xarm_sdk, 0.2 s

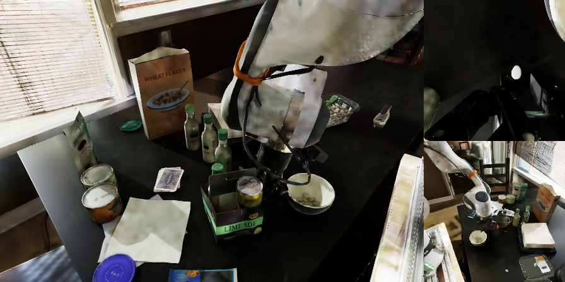R 392 78 30, 13 19 -97, -85 52 -2, 31. Camera 198 498 541, 51 -63 -59, -79 -61 -4
arm.set_servo_cartesian([392.3, 78.5, 29.6, -179.1, 13.3, -121.4])
arm.set_gripper_position(304)

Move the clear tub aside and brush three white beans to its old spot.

arm.set_servo_cartesian([395.5, 80.1, 16.8, -179.9, 13.8, -121.7])
arm.set_gripper_position(305)
